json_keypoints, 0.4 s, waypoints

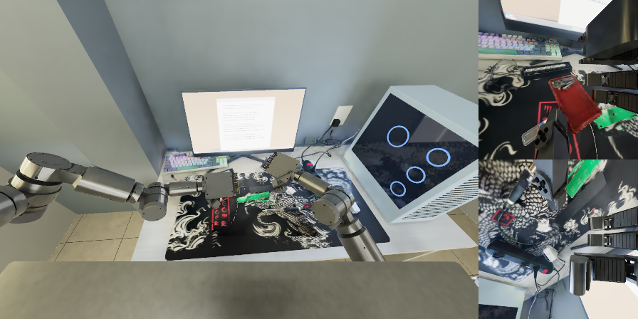R 499 -182 113, 18 -30 -94, -96 -25 -10, 55, tips -60 -60 141, -74 -124 140, -49 -142 138, -5 -90 65. L 462 54 71, 38 20 -91, 59 -81 6, 54, tips -57 78 132, -71 150 129, -38 152 127, -11 105 33. Base. Camera 57 -1 696, 69 -1 -72, 0 -100 1
{"right": {"points": [478.0, -146.4, 225.6, 535.5, -173.1, 117.1, 463.2, -191.7, 109.3], "thumb": [-60.1, -60.0, 141.0], "index": [-73.6, -123.7, 140.3], "middle": [-49.5, -141.7, 138.4], "ring": [-5.4, -90.3, 65.1]}, "left": {"points": [416.5, 29.9, 179.4, 483.3, 24.0, 73.2, 439.9, 83.8, 68.5], "thumb": [-56.9, 78.1, 131.9], "index": [-71.4, 150.3, 128.9], "middle": [-38.3, 152.1, 126.7], "ring": [-10.9, 104.6, 32.5]}, "base": [0.0, 0.0, 0.000]}

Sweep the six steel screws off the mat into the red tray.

{"right": {"points": [477.8, -146.3, 225.8, 536.1, -172.8, 117.3, 462.5, -191.9, 109.4], "index": [-73.5, -123.4, 140.2], "ring": [-5.5, -90.2, 64.7]}, "left": {"points": [451.2, 9.4, 178.3, 516.8, 2.2, 71.8, 474.3, 60.6, 66.3], "index": [-71.1, 149.6, 128.7], "middle": [-38.2, 151.7, 126.6], "ring": [-11.0, 104.6, 32.3]}, "base": [1.2, -0.8, 0.001]}
